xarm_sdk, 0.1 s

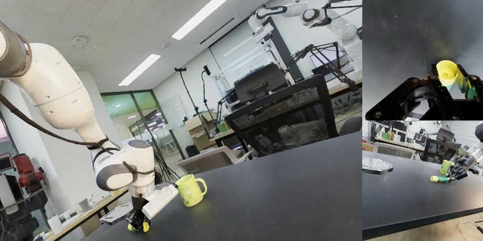R 543 145 21, 4 56 -83, -100 6 0, 29. Camera 177 -497 281, 80 59 5, 55 -71 -44
arm.set_servo_cartesian([542.7, 145.1, 21.2, -179.9, 34.3, -93.5])
arm.set_gripper_position(281)

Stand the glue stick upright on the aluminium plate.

arm.set_servo_cartesian([544.1, 147.1, 20.1, -179.6, 35.1, -93.3])
arm.set_gripper_position(4)
